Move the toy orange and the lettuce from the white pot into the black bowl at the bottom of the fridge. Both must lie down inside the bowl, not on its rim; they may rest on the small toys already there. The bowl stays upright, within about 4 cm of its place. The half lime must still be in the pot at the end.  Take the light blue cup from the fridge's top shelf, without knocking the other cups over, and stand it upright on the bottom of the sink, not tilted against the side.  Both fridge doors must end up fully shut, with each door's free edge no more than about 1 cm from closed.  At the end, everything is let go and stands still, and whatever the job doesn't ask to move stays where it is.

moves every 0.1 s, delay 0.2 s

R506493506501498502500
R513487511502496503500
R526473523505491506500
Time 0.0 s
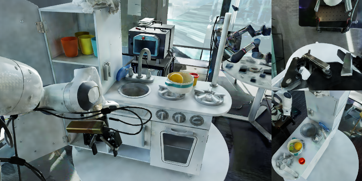C529 R471648388517595475409525532088e425541298

R538461533506488509500
R547450541508485511500
R552446546508484513500
R552444548507482515500
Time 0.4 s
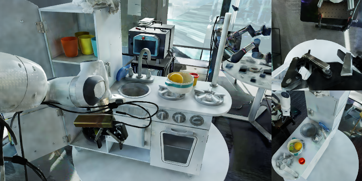C529 R478641394515597482405519525088e427541299

R552444548506482515500
R552444550506481515500
R552445551506481515500
R553445553507480515500
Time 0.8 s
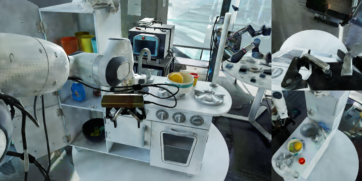C529 R494625406505600495401506510088e434539306

R554446555507480514500
R556449558510480513500
R558452560512481511500
R561457562515481510500
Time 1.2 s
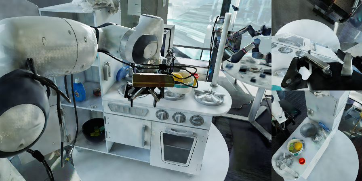C529 R507611417494600503400494493088e442539317

R564460563518482508500
R566466566522482507500
R567470567525483505500
R563477563525485503500
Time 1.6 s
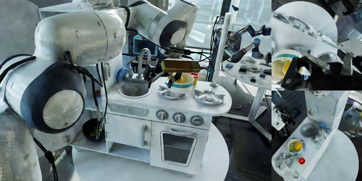C529 R525597435481596521405486473088e455544336

R558482560525486502500
R547485550521488501500
R538487542518490501500
R526489530513492500500
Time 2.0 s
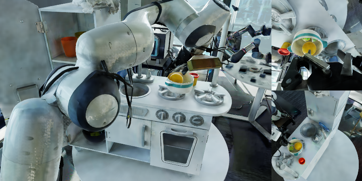C529 R543591452473586542409492459088e470555349

R517489521509494499500
R509490513505495499500
R503490508503496499500
R501491505502497499500
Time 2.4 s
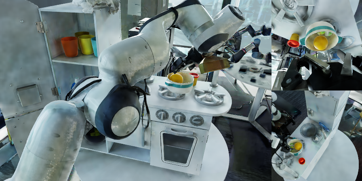C529 R551590461470580552411496454088e480564354

R500493503502497500500
R500494501
R500494501
R501495501
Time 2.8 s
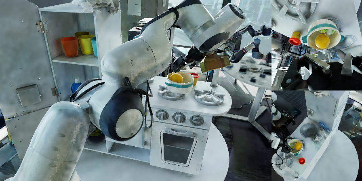C529 R551589462470580552412498452088e482567355

R501496501
R500497501
hold
hold
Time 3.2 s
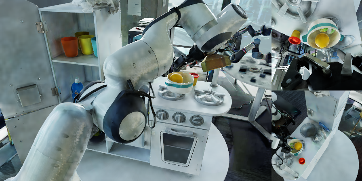C529 R552588462468579552413497451088e484568356

hold
hold
hold
R497510501498501498485
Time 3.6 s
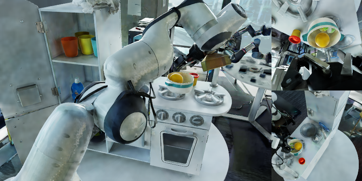C529 R552588462468579553413498450088e484569356

R494520503497501497485
R493528505496501496488
R492531504496501496500
R491529502496501496500
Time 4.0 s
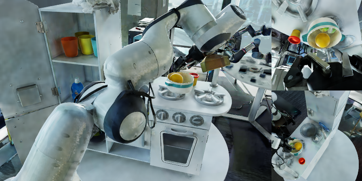C529 R551590464468579552413498450074e483569356

R492526500497502497500
R493525498497502497500
R493524498498502497500
R494520496498501497500
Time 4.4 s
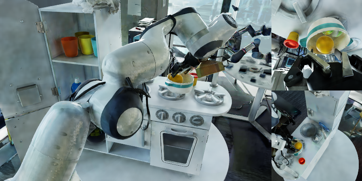C529 R549597467469580551413498450073e481568357

R494516495498501497500
R495510494498501497500
R496506493498501497500
R496503493498501497500
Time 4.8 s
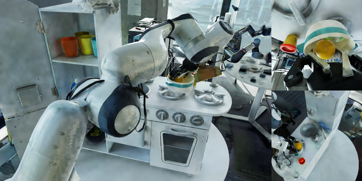C529 R548604469469580551413498450073e479566358

R497502493498502497500
R497502493498502497500
R497503493498501497500
R496504493498501498500
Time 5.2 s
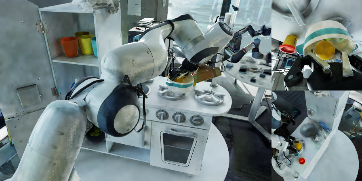C529 R548604469469580551413498450073e479566357

R496507493
R497511494
R499512496
R500509498
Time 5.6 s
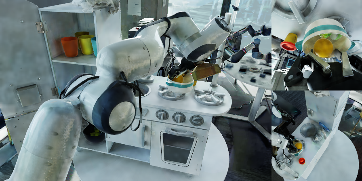C529 R547602468472582551413501451073e476563356

R501505500
hold
R501498502
R501498502
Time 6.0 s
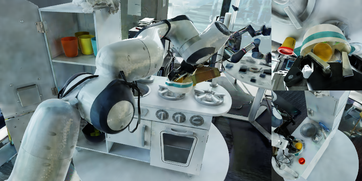C529 R547605467472582550413499451073e476562356

R501498502
R501498502
R501498502
R501498502
R501498502
R501499502
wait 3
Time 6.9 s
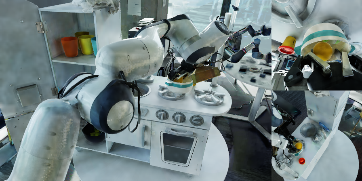C529 R547604467472582550413500451073e476562356

hold
R501501501500500500460
R501501501500500500460
R501501501500500500460
R500501501500500501460
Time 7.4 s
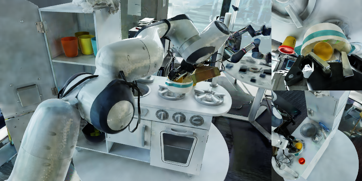C529 R547604467472582550413500451066e476562356

R500501500499500501460
R500501500499500501460
hold
hold
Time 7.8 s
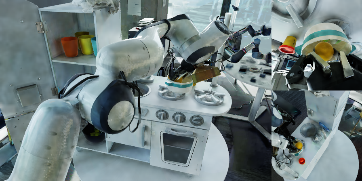C529 R547604467472582550413500451062e476563356

hold
hold
R500490495499503500490
R502479492499505499490
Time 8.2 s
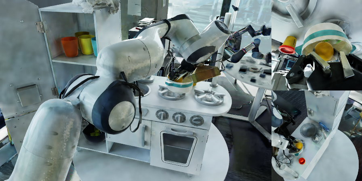C529 R548604467472582550413500451062e476563356

R503459486498509498490
R504442480497512497490
R497439475496515496490
R490444473494516496490
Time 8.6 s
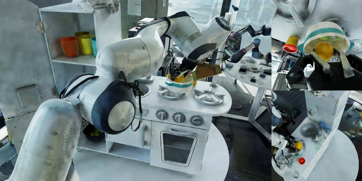C529 R549600467474582551410499456062e476562356

R473463472492517496490
R459481471490518496490
R440496467486522495490
R425505462484526493490
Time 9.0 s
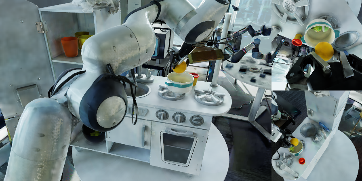C529 R548584461486586549404500472062e470556351

R413509456483528493490
R406510451483529492490
R404514449485529492490
R406517450486528490490
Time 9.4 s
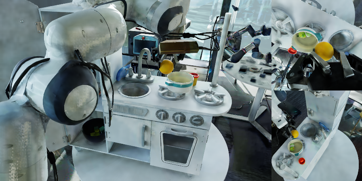C529 R530583454502594533400503499062e455546341

R408526455490525488490
R410533458493522486490
R414543463499518484490
R418550468503514481490
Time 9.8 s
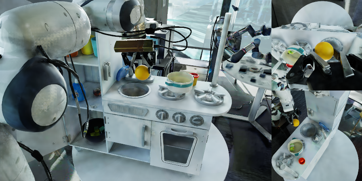C529 R503587445517597515405513528062e443540327

R424558473509509478490
R428563477513505476490
R432567480516501475490
R435569482518499475490
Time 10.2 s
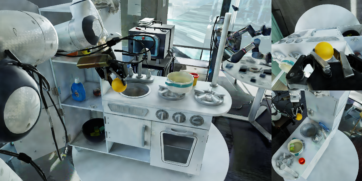C529 R479600441536593511415527545062e434539315

R438571486518497479490
R440571490519496482490
R445572497519495488490
R448572504518495493490
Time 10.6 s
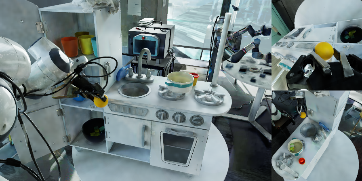C529 R459619441556580524424537554062e427539309

R451575512518493500490
R451578519517492505490
R453580524516490511490
R452582527515489515490
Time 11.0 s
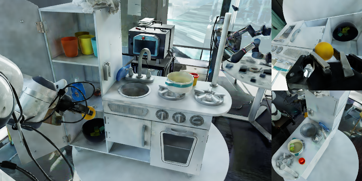C529 R443638444560568542425530560062e425539315

R454577527513489517490
R455572527511489518490
R458561523508490516490
R461553518506490514490
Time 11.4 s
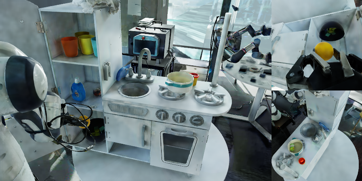C529 R433658454549564559419509558062e432541333

R469538510503492510490
R475527502501493506490
R481516496500494502490
R485509491499494500490
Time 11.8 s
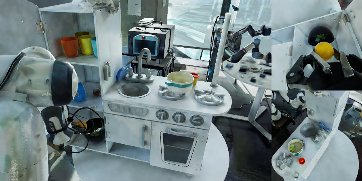C529 R426672462537565566417492555062e440546349

R486505489499494499490
R487504487498493498490
R487504486498493498490
R487505486498493498490
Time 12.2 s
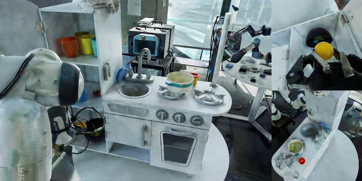C529 R425674464536565567417489555062e442548352

R489505485498494498490
R492504487498496499490
R496502490
R499498495
